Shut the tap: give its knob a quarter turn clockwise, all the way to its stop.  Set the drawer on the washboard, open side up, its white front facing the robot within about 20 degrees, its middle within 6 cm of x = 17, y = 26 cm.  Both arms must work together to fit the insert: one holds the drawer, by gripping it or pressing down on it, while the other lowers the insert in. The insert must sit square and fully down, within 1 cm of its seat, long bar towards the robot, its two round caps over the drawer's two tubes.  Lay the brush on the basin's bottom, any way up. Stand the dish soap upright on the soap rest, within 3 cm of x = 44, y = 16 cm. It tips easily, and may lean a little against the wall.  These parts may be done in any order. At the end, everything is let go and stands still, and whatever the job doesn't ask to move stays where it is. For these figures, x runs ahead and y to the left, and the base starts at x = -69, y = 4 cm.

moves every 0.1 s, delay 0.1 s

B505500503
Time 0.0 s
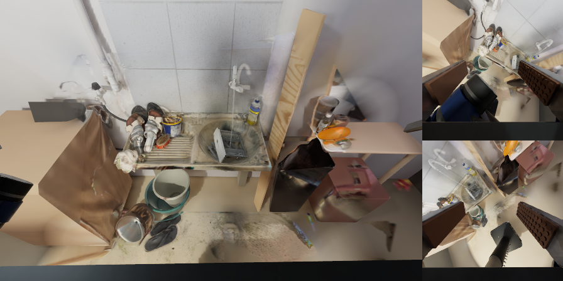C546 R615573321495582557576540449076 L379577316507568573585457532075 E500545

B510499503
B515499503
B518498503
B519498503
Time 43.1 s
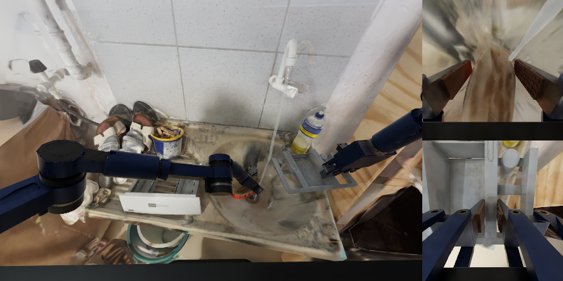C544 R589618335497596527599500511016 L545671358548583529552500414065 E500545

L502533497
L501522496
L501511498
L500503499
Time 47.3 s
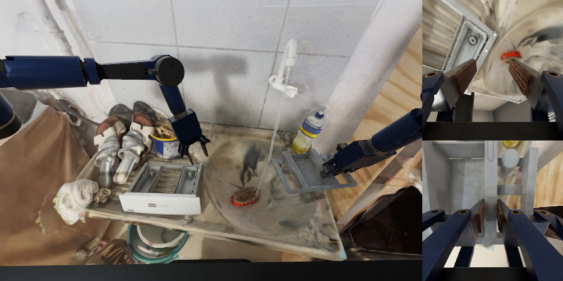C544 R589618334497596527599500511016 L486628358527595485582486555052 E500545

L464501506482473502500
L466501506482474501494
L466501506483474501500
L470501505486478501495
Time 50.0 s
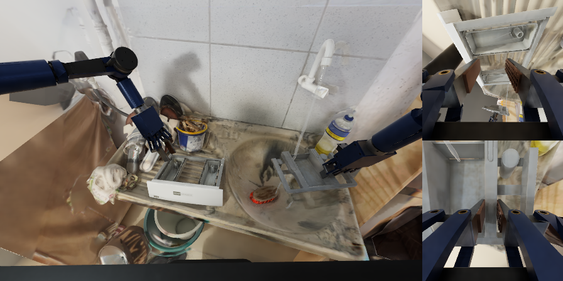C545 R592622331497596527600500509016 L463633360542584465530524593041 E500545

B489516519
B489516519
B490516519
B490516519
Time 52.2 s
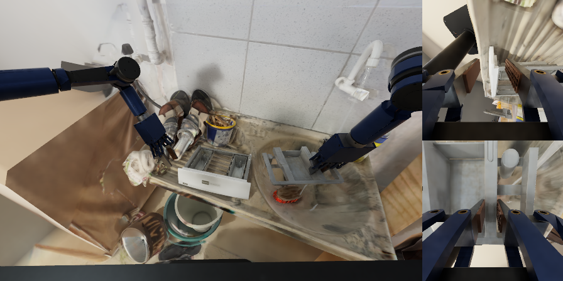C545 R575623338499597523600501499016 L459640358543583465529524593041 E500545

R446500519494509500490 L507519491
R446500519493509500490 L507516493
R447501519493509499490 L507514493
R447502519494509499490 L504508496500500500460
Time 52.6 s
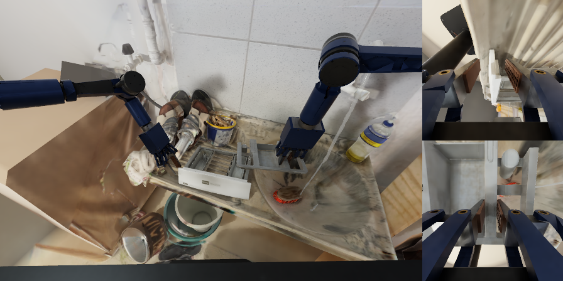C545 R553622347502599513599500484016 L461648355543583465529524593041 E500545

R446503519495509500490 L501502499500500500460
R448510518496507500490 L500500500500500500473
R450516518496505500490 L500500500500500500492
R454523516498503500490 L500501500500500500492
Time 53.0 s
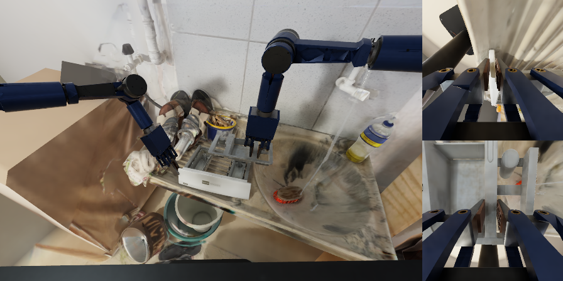C545 R530625356503600505596498471016 L462649354543583465529524593009 E500545

R457529514 L500501500500500500492
R468523511
R477516506
R488509502
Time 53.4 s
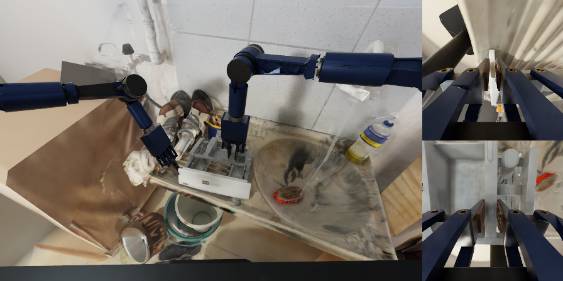C545 R514634361504600504595498469016 L462649354543583465529524593009 E500545

R497503499
hold
hold
R503507500500500499490
R506513499501500498490
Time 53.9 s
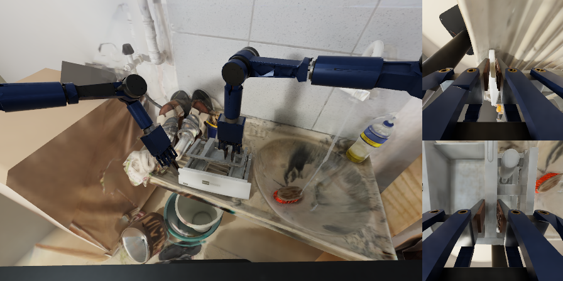C545 R513636362504600504595497469016 L462649354543583465529524593009 E500545

R504514497
R500513496
R500512497
R500511497
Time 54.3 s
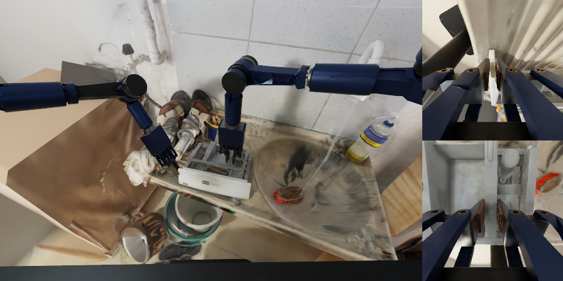C545 R514642361505600505595496469016 L462649354543583465529524593009 E500545

R500509497
R500509496
R500509496
R501508497
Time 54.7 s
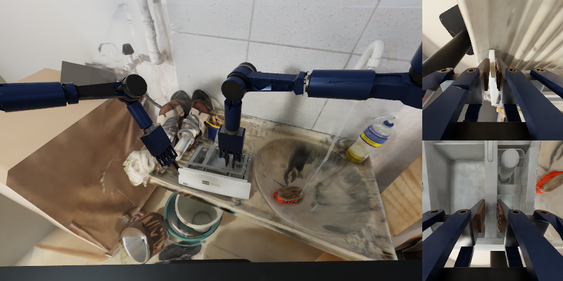C545 R514645360505600505595496470016 L462649354543583465529524593009 E500545

R501504499
hold
hold
hold
R500501500500500500521 L500500500500500500532
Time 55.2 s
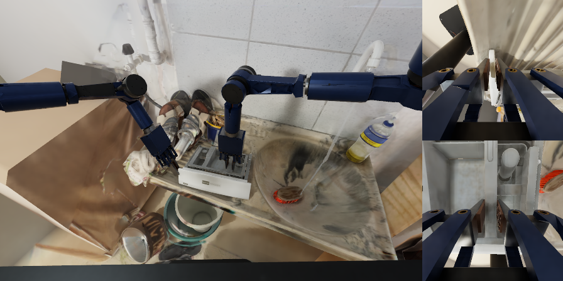C545 R514647359505600505595497470016 L462649354543583465529524593009 E500545

R500501500500500500521 L500500500500500500532
R500500500500500500518 L500500500500500500526
L500500500500500500507
hold
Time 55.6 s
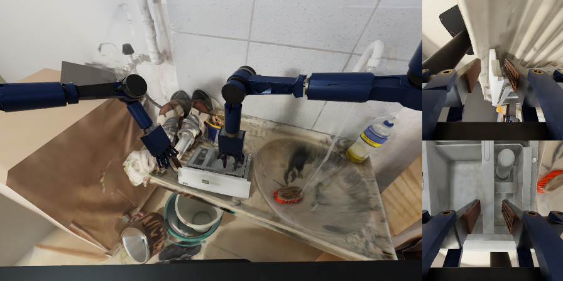C545 R514647359505600505595497470035 L462649354543583465529524593039 E500545

hold
hold
hold
hold
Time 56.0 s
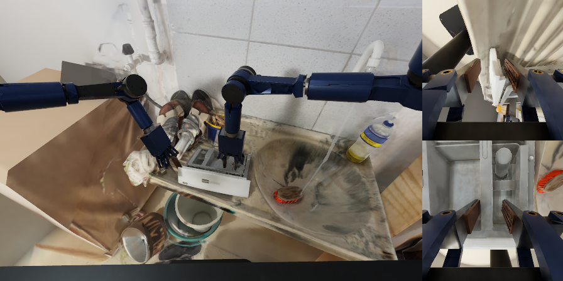C545 R514647359505600505595497470035 L462649354543583465529524593039 E500545

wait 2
R499489499 L496494503
R498478499 L493487506
R506464500502500498500 L489475510
R513453500505500497500 L486465512
R535476505511499494500 L487461513
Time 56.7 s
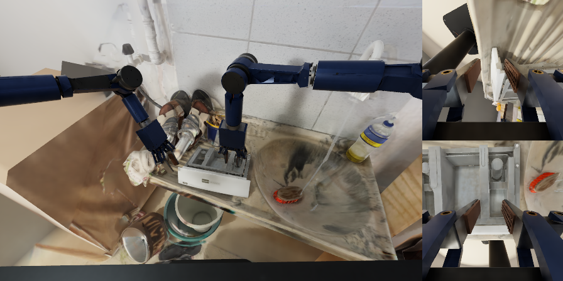C545 R516636358508599507595495470035 L458641356543583465528525593039 E500545

R557502508516499490500 L489460512
R564509506518500490534 L492470509
R565509506518500491534 L495480506
R565508506518500491529 L498490503
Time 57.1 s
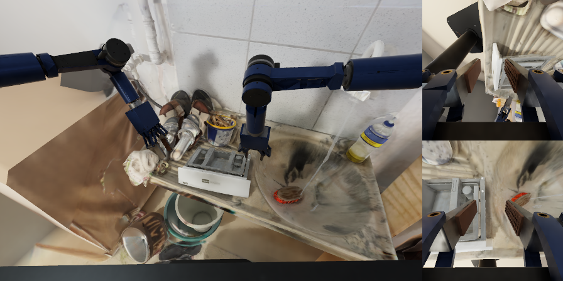C545 R539634361520593530594490468055 L454627360543583465529524593039 E500545

R565508505518500492512
R564508503518500493505
R564508502518500494500
R562507499516500495500
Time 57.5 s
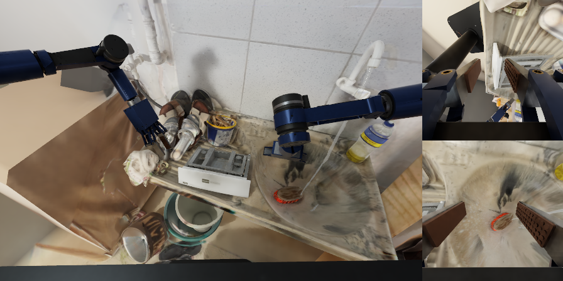C545 R567637364531577556593489464075 L454625361543583465529524593039 E500545

R561507498515501496500
R560506497515501496500
R560504495515501496500
R560502494514501497500
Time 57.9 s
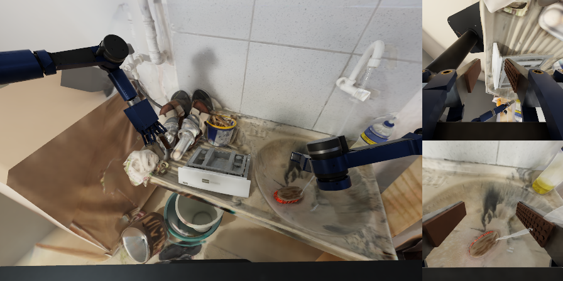C545 R593639364535558573592492461075 L454625361543583465529524593039 E500545

R562501493514502497500
R564499494514502496500
R564498493514501495500
R562497492514499495500
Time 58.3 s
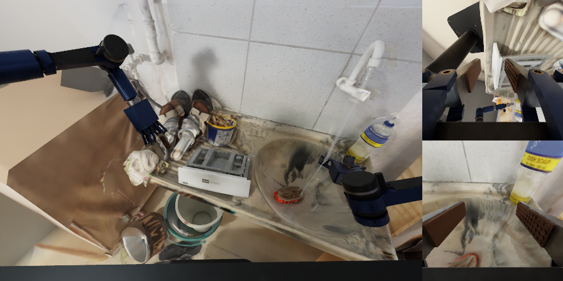C545 R619637363539538584591498459075 L454625361543583465529524593039 E500545

R559497490512497495500
R546498491508498496500
R532499492505498497500
R516499497503498498500
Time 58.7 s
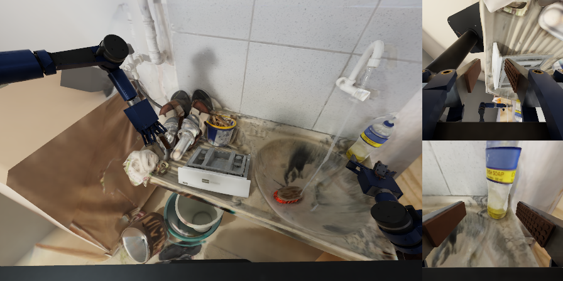C545 R641635360538521590592500462075 L454625361543583465529524593039 E500545

R505501498
hold
hold
hold
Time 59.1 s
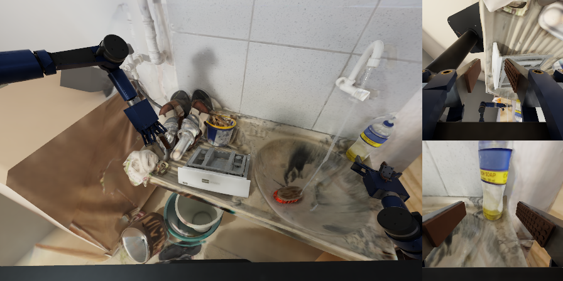C545 R643635359537519591593499463075 L454625361543583465529524593039 E500545

R504502508
R507504516
R510505522
R512506526
R510504524
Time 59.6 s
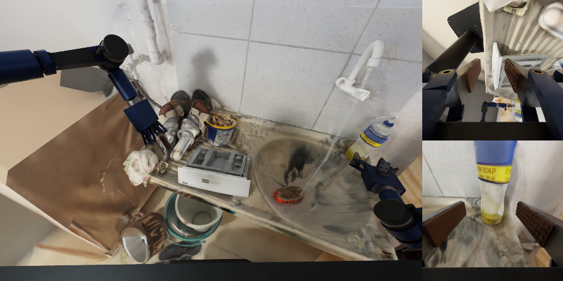C545 R647637367537519591593499463075 L454625361543583465529524593039 E500545

R508503520
R508503518
R507503517
R506503516
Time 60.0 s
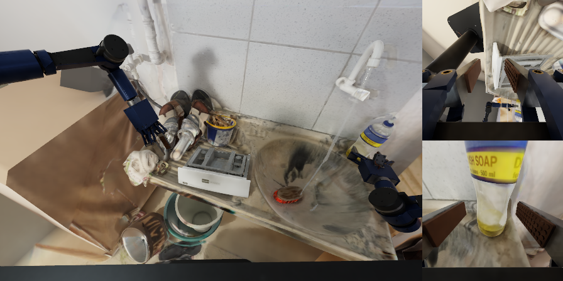C545 R651639375537519591593499463075 L454625361543583465529524593039 E500545

R506503515
R506503515
R506503515
R503501508500501500495
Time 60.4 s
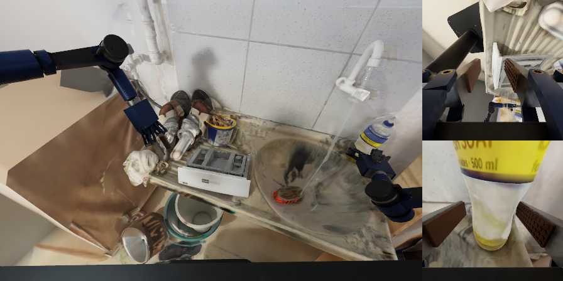C545 R653641382537519591593499463075 L454625361543583465529524593039 E500545

R501500502500501500495
R500501500500500500492
R500501500500500500492
R500500500500500500492
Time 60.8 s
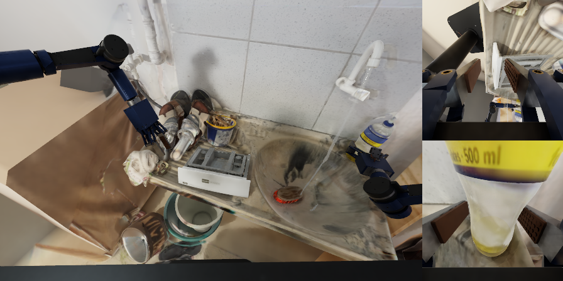C545 R654641383537519591593499462067 L454625361543583465529524593039 E500545

R499500500500500500492
R500500500500500500495
R500500500500500500495
R500501500500500500506
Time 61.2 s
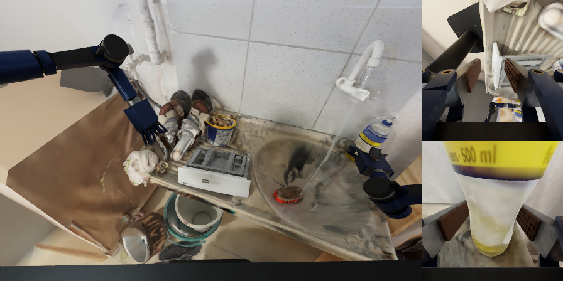C545 R654641383537519591593499462064 L454625361543583465529524593039 E500545

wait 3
R498492496
R497483492
R484483491
R471487490
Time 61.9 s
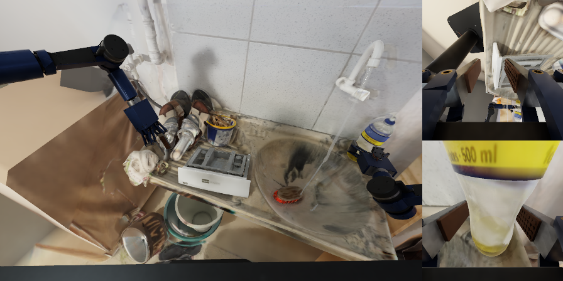C545 R652637381537519591593499462064 L454625361543583465529524593039 E500545

R461493494
R456497499
R452500507498498502500
R450500513497498502500
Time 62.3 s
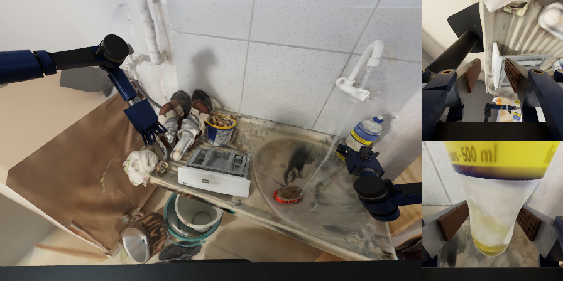C545 R635634379537520591593499462064 L454625361543583465529524593039 E500545

R451498519497498502500
R450500522496498503500
R451498524497498502500
R450498524497497502500
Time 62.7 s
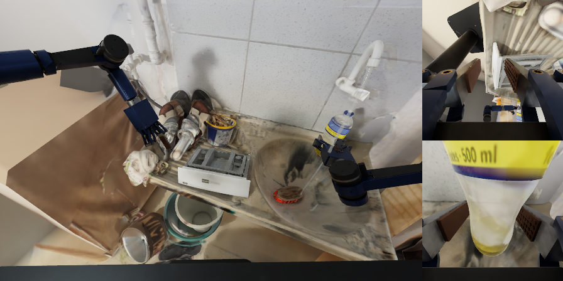C545 R614634387534527590594500465064 L454625361543583465529524593039 E500545

R450499523496498503500
R450499523496498503500
R450498524497498502500
R451498524497498502500
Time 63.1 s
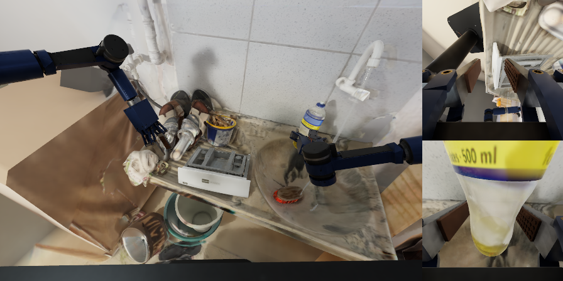C545 R594634397531533589594500467064 L454625361543583465529524593039 E500545

R451499523496497502500
R453499523496498502500
R457501523497499502500
R460502522498498502500
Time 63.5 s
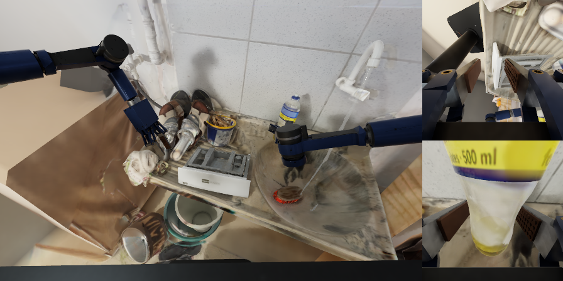C545 R574634407528539588595501469064 L454625361543583465529524593039 E500545

R467505523
R473507523
R479507519
R483507517
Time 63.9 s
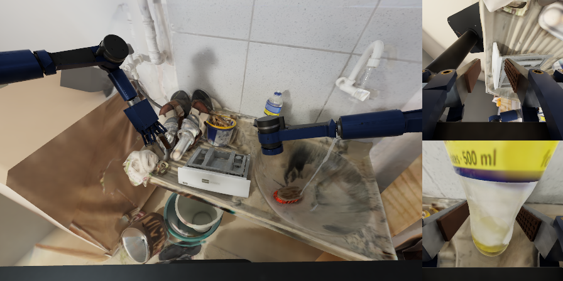C545 R561636417526541588596502471064 L454625361543583465529524593039 E500545

R490504509
R497501501
hold
hold
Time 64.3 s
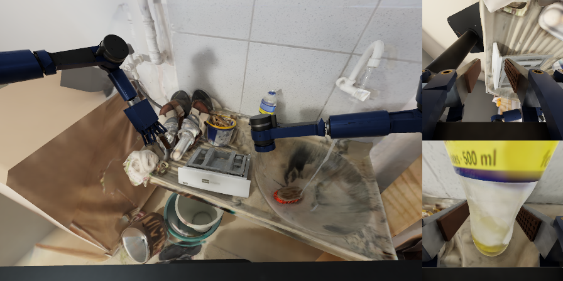C545 R558638420526541588596502471064 L454625361543583465529524593039 E500545

hold
R502502504
R504504507
R505505507500501499500
R505505507
R503506505
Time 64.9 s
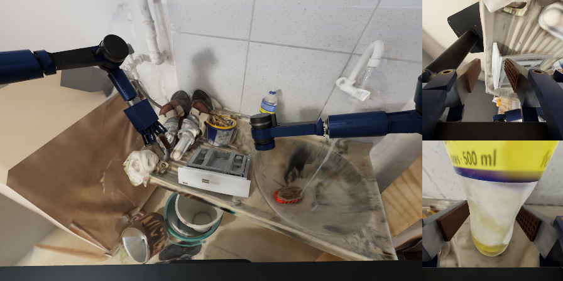C545 R559639423527541587595502470064 L454625361543583465529524593039 E500545

R503506503
R501504501
hold
hold
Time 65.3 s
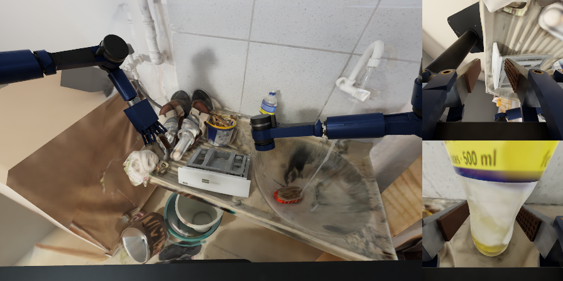C545 R560641424527541587595501470064 L454625361543583465529524593039 E500545

hold
R500500500501500500514
R500500500501500499512
R500500500500500500509
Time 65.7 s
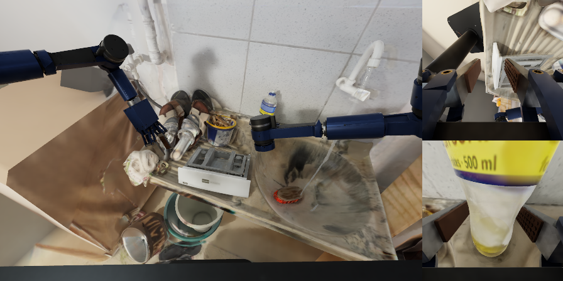C545 R560641424527540588595502470070 L454625361543583465529524593039 E500545

hold
hold
hold
hold
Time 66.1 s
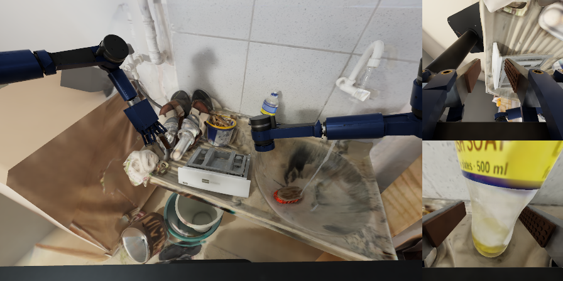C545 R560641424527540588595501470075 L454625361543583465529524593039 E500545

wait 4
R497501491
R494501481
R491499474
R490498470
R489494466
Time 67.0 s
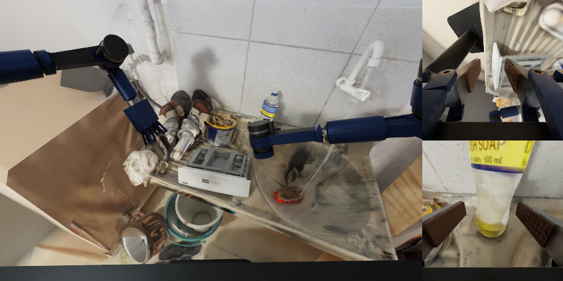C545 R557640415527540588595501470075 L454625361543583465529524593039 E500545

R488490463
R489490469
R491492476
R496496488
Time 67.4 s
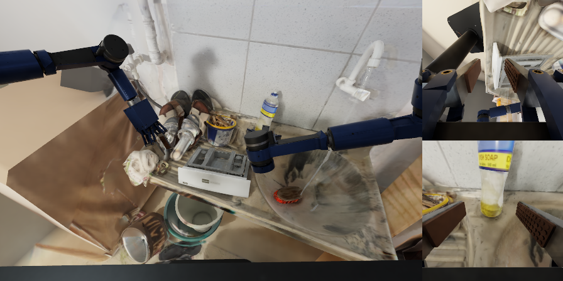C545 R553637401527540588595501470075 L454625361543583465529524593039 E500545

R499499498
hold
hold
hold
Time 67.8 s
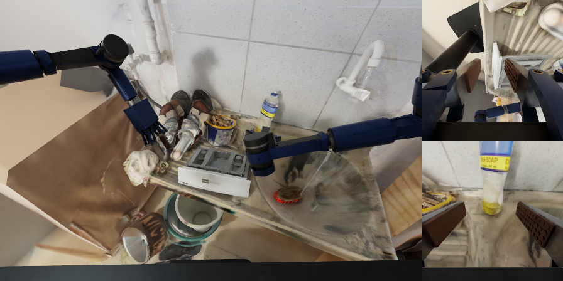C545 R552636399527540588596501470075 L454625361543583465529524593039 E500545

hold
hold
hold
hold
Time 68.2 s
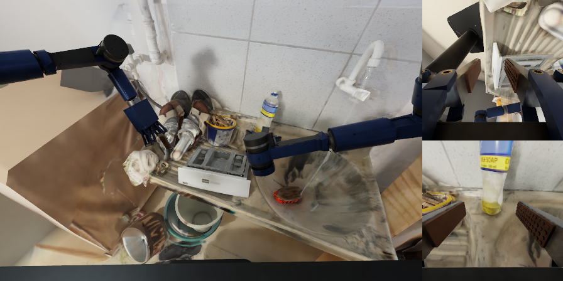C545 R552636399527540588596501470075 L454625361543583465529524593039 E500545

hold
hold
hold
hold
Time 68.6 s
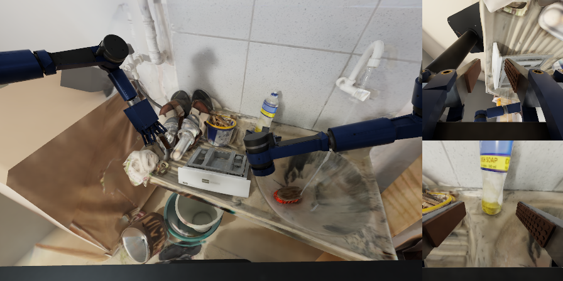C545 R552636399527540588596501470075 L454625361543583465529524593039 E500545

hold
hold
hold
hold
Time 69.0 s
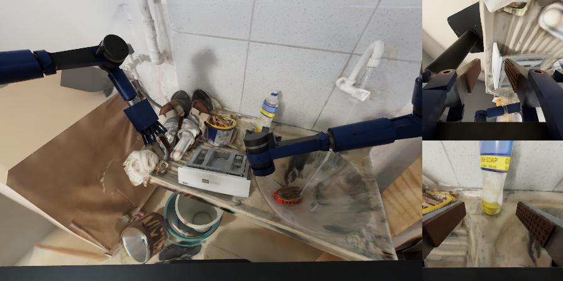C545 R552636399527540588596501470075 L454625361543583465529524593039 E500545

done
